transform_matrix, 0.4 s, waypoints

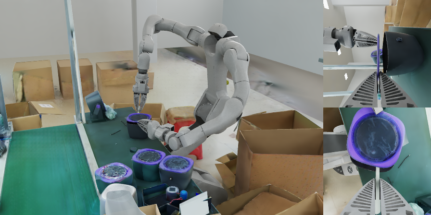R 431 -186 132, 13 0 -99, 96 -24 12, 11. L 477 -2 125, 35 -94 0, -1 0 -100, 5. Camera 944 1695 858, -31 -89 -34, -94 33 0
right matrix: 0.242 0.962 0.129 0.431 0.970 -0.244 0.003 -0.186 0.034 0.124 -0.992 0.132; gripper: 0.011
left matrix: -0.937 -0.007 0.350 0.477 -0.350 -0.002 -0.937 -0.002 0.008 -1.000 0.000 0.125; gripper: 0.005

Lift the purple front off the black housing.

right matrix: 0.240 0.962 0.131 0.432 0.970 -0.242 0.003 -0.187 0.035 0.126 -0.991 0.132; gripper: 0.000
left matrix: -0.936 0.002 0.351 0.470 -0.351 0.000 -0.936 0.018 -0.002 -1.000 0.001 0.161; gripper: 0.000
